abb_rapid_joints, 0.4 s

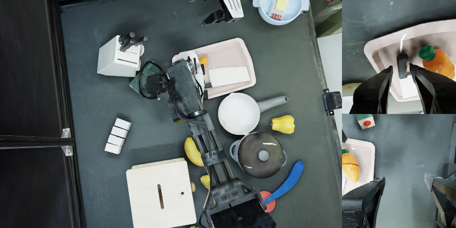R joints 29 -19 56 -37 73 125, 32 -278 106, 61 8 -79, 20 -98 6, 60. L joints 11 55 -46 -17 82 -74, 45 -98 20, -29 -2 -96, -5 -100 3, 25. Camera 152 42 776, -2 -10 -99, -99 15 0
T_ROB_R: MoveAbsJ [29.1,-18.7,55.5,-36.7,72.8,125.2], vmax, fine, tool0;
T_ROB_R: g_MoveTo 59.8;
T_ROB_L: MoveAbsJ [11.2,55.3,-45.7,-16.5,81.8,-74.0], vmax, fine, tool0;
T_ROB_L: g_MoveTo 24.9;

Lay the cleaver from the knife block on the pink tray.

T_ROB_L: MoveAbsJ [12.2,48.8,-41.5,-16.7,84.2,-73.4], vmax, fine, tool0;
T_ROB_L: g_MoveTo 45.3;
